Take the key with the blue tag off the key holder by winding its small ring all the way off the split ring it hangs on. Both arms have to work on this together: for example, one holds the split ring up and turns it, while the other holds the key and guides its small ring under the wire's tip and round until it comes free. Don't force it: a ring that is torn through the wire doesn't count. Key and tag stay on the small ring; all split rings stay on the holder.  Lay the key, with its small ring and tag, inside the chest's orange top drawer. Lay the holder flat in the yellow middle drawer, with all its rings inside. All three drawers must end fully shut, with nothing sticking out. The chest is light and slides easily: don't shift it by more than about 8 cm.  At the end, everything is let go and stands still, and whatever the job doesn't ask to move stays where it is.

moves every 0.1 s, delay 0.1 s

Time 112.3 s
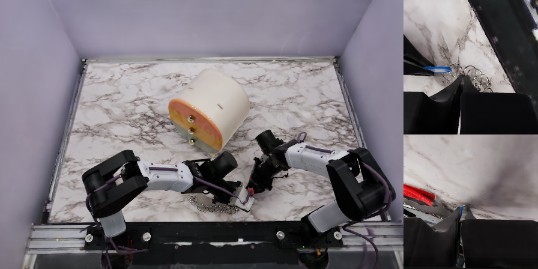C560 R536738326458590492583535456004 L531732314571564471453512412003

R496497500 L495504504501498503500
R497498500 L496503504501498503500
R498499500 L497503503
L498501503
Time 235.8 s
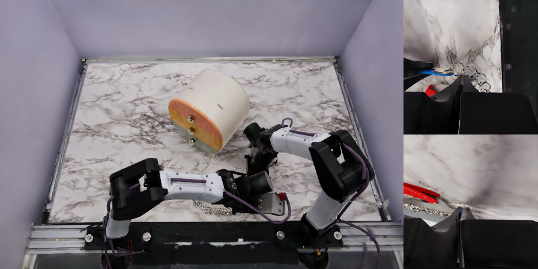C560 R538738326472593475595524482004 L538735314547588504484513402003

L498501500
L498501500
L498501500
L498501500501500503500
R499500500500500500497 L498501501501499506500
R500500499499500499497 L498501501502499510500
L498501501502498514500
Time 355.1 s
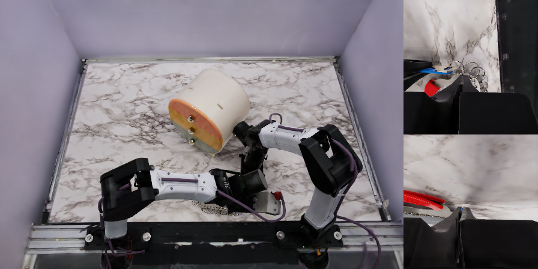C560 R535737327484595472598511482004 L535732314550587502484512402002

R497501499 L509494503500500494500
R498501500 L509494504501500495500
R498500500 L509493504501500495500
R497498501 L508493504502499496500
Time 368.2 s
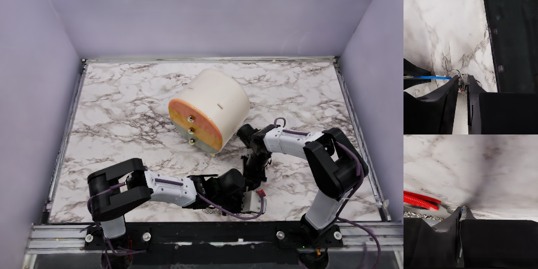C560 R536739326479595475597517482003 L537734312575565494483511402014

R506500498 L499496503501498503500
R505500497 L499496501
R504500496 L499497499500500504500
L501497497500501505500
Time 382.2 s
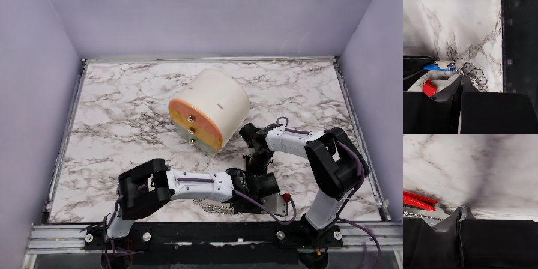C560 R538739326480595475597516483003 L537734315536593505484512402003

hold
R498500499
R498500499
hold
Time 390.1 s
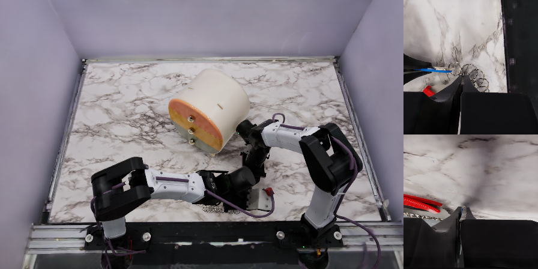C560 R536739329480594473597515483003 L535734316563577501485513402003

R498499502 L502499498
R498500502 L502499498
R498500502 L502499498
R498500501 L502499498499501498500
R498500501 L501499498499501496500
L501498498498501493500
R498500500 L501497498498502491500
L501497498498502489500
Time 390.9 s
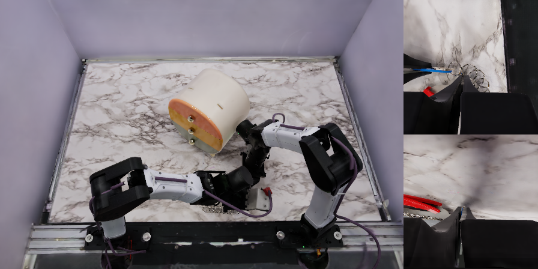C560 R536739329481594473597515482004 L535734316566575500485513402003

R499500500 L502496498498502489500
R500500500 L502496498498502490500
L503496498498501492500
L503496498498501494500
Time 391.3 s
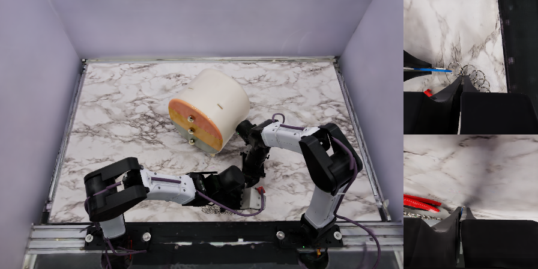C560 R536739329480594473597515482004 L534733316573568498485513402003

L503497498499501496500
L503496498499501497500
L503497498
L503497498
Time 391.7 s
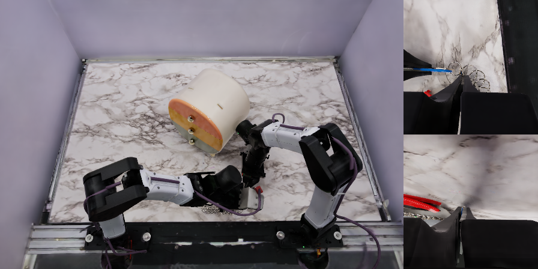C560 R536739329480594473597515482004 L534733316575566497485513402003

L503496498
L503496498
L503496498
R501500499 L503497498
R502500499 L503496498
R503500499 L503496498
R503500499 L503497498
R504500498 L503497498
R504501497 L503497498
R504501497 L503497498
R504501497 L503497498
R504500497 L503497498
R504501497 L503497498
R504501497 L503497498
R504501497 L503497498
R504500497 L503497498
R504500497 L503497498
R504501496 L503497498
R503501496 L503497499
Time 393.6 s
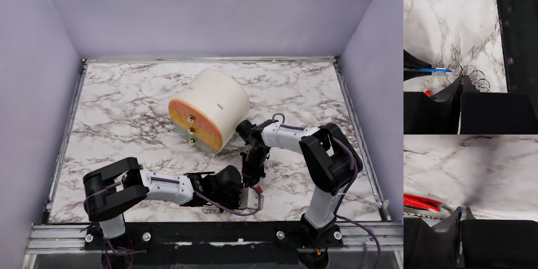C560 R536739329480594473597516482004 L534733316575566497485513402003

R503501496 L503497499
R503501496 L502497500
R502501496 L502497500
R502501495 L502498500
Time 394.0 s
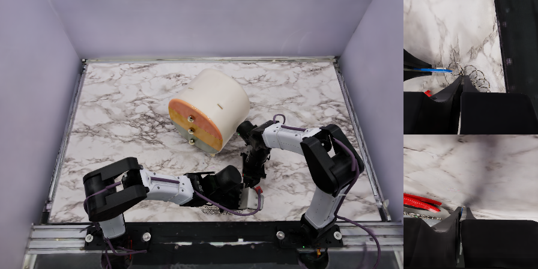C560 R536739328479594474597516482004 L535733315575566496484512402003

R502501495 L502498501
R502501496 L502498501
R502500497 L502498501
R502500497 L502498501
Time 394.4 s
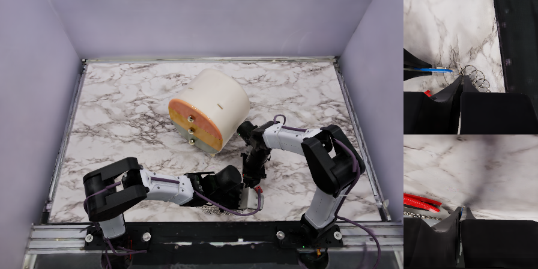C560 R536739328479594474597517482004 L535733315575565496484512402003

R503500497 L502498501
R502500497 L502498501
R502501497 L501498501
R502501497 L501498501
R502501498 L501498501
R502500498 L501499502
R502500498 L501498502
R502500498 L501499502
R502500498 L501499501
R502500498 L501499502
R502500498 L501499502
L501499502
L501499501
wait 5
L500499502
L500499502
L500500502
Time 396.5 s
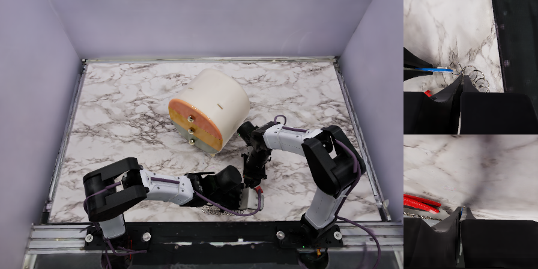C560 R537739328480594474597516482004 L535733315576565495484512402003

L500500502
L500500502
L500500502
hold
R502500500 L500501502
R503500500 L500501502
R503500500 L500501502
R503500499 L500502502
R503500499 L500502502
R502500499 L500502502
R502500499 L499502501
L499502501
L499502501
L499502501
L499502501
L499502501
L499503501
L499503501
L498503500
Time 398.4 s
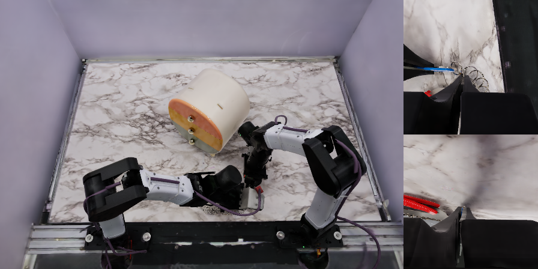C560 R537739328480594474597516483004 L536732315577564496484512402003

L498503500
L498503500
L498503500
L498503500
L498503500
L498503500
L498503500
L498503500
L498503500
L498503500
L498503500
L498502500
L498502500
L498503500
L499503500500499504500
R500499500 L499503500500499506500
R500499500499500499497 L499503500501498512500
L499503500502498516500
R499499501499500498497 L498504500503498519500
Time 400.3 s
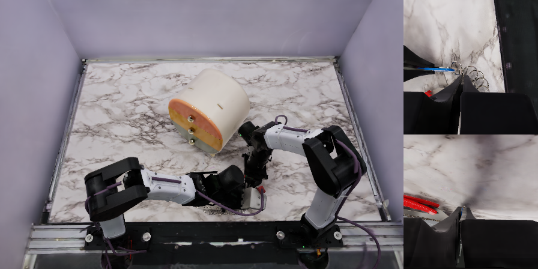C560 R538739328480595475597516483004 L536732315574568497485512402003

R498499502 L497504500503497520500
R497499503499500498497 L495505501503497520500
R497499505500500497497 L493506500503497521500
R496499505 L491506500503497522500
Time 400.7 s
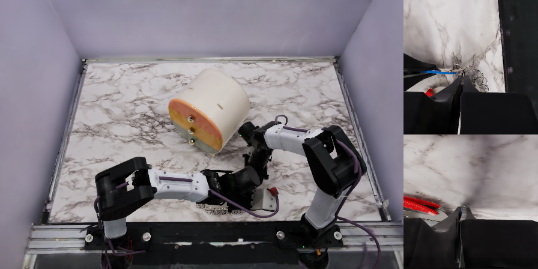C560 R539739328482595474598514483004 L539733315562578500485513402003

R497500503499501497497 L490506499502498522500
R496500502 L490506497502498523500
R496500501499501498497 L489506496502498523500
R495499501 L489506496502498523500
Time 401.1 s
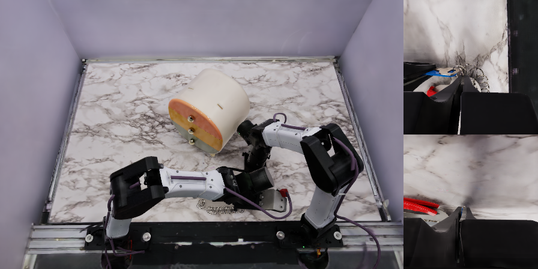C560 R539739329485595473598510483004 L540733317547588505484514402003

R495499501499500498497 L488506495502497522500
R494498501 L487505495501497520500
R494498501 L487504495500497517500
R495498500 L488503495500498512500
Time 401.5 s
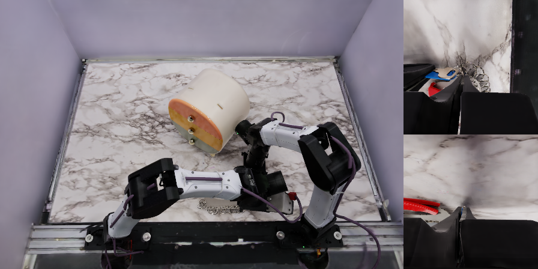C560 R539739329488595473598507483004 L540735317532594508483514402003

R496498500 L488503494499498509500
R496499500 L489502494499498507500
R496499500 L490502494499498506500
R497499500 L491502494499498505500
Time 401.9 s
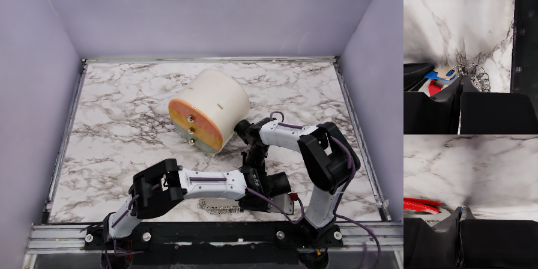C560 R538739329488596473598507483004 L539735317527596509483514402003

L492503494498499504500
L494502495498500503500
L495502497
L496502497
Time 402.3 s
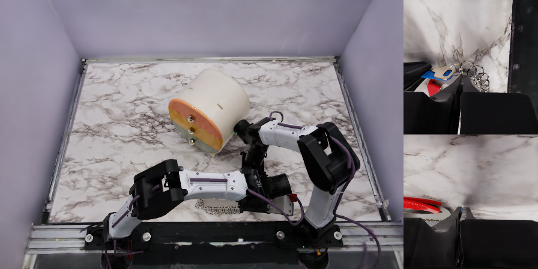C560 R537738329487595473598508482003 L538735316524596510484514402003

L497502497
L497502497
L497502498
L497502498
L497502498
L498502498
L497502498
L497502498
L498502498
L498502498
L498502498
L499501498
L499501498
L499501498
L499501498
L499501499
R501501500
R500501500
R499501499501500501497 L499500499500500501500
R498501499501500502497
R497501499501500503497 L499499499
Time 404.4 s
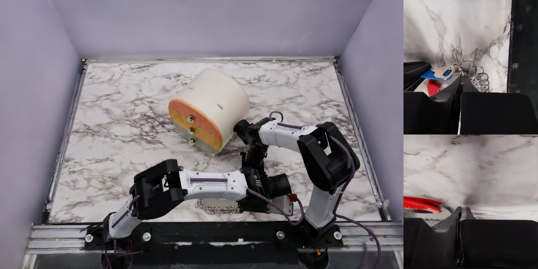C560 R537738329487595472598508482004 L538735316524597509484513402003

R496502499501500504497
R495502498501500505497 L499499499500500502500
R494503498501500505497 L500498499
R495502498502501505497 L501498499
R495502499502501505497 L501497500
R496501499502501504497 L502496500
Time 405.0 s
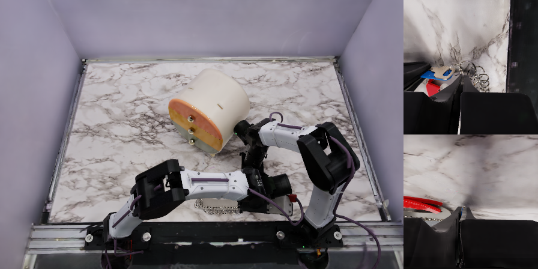C560 R536739329485595472598511482004 L537735316522597508484512402003

R496500500502500504497 L502496501
R497500500502500503497 L503496501
R498500500502500503497 L504497502
R498499500 L504497502
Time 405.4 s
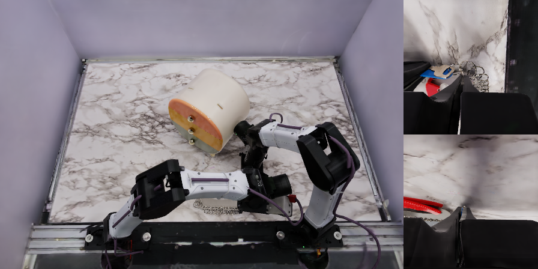C560 R536739329483595472598512482004 L537735315521598508483511402003

L504497502
L504497503
L504497503
L503497503
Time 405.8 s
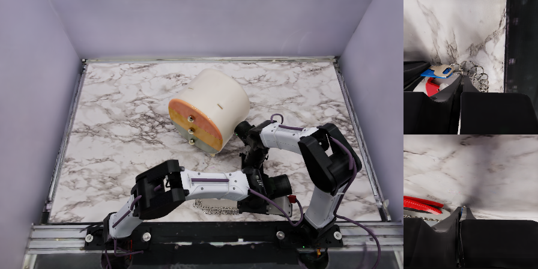C560 R536739328482595473597514483004 L537735315520598507483511402003

L503498503
L503498502
L503498502
L503498502
L503498502
L503498502
L503498502
L503498502
L503499502
L503499502
L503499502
L503499501
L503499501
L503499501
L502499501
L502499501
R501500499 L502499501
R502500499 L502499501
R503499498 L502500501
R505498497
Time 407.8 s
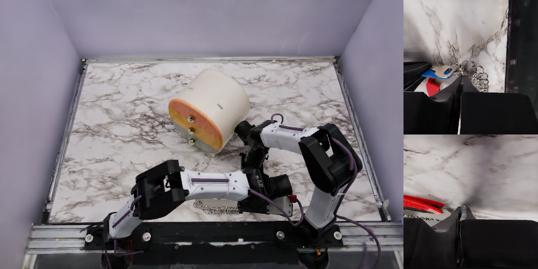C560 R536739329481595474597515483004 L537735315521597509484512402003

R506498496 L501501500
R507498496499500501497
R508498495 L500502500
R508498494 L499503500
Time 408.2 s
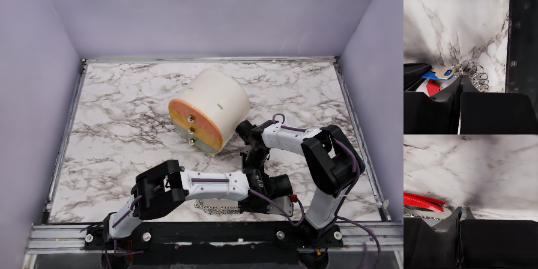C560 R536738329481595475597515483003 L538735316522597509484513402003

R507498494 L497503499
R506499493 L495504499
R505499493 L495504499
R504500493 L494504499499500503500
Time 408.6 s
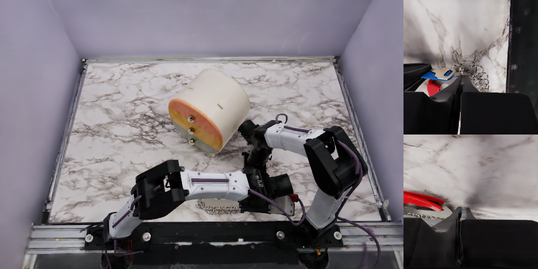C560 R537738329480595476597516483004 L539735316524597509484513402003

R504500493 L494504499499500503500
R504500493 L493504499499500503500
R504500493 L494504499499500503500
R503500493 L494504499499500503500
R503500493 L494503499499500503500
R503500494 L494503499500500503500
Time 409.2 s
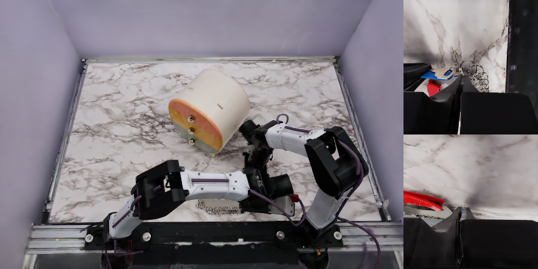C560 R538738329479595476597517483004 L539735316524597509484513402003

R502500495 L494503500500500503500
R502500497 L494503501500499503500
R502500497 L494503501
R502500497 L494503501
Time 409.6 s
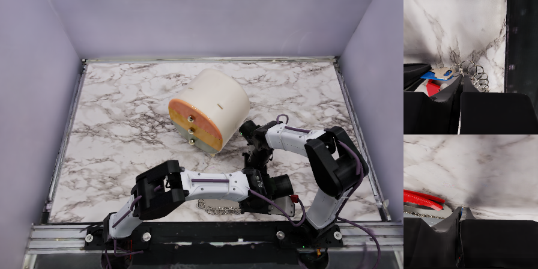C560 R538738328479595475597517483004 L539735315524597508484513402003

R502500498 L495503501
R502500498 L495503501
R502500498 L496502501
L497502501
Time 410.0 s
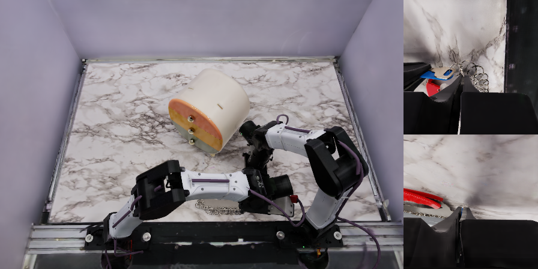C560 R538738328479594474597517483004 L538735315523597508484512402003

L497501501
L498501501
hold
hold
